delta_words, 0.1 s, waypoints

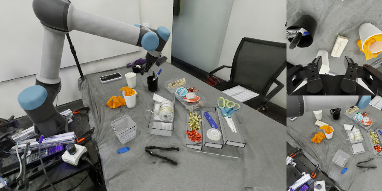R -17 410 872, -39 87 28, -57 0 -82, 48. Camera 616, -4 57 82, 100 7 0

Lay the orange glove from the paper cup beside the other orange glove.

R left 90 up 1 near 37 tipnear 8 ccw 15 tipright 15 open 1
